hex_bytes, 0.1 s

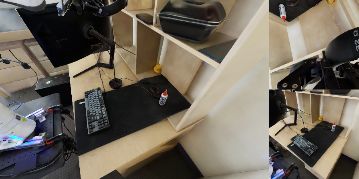R -146 128 641, 79 60 10, 10 -29 95, 18. Camera 672, 0 74 68, 100 0 0

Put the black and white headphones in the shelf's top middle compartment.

80D7FB7FB7FC808806FF7
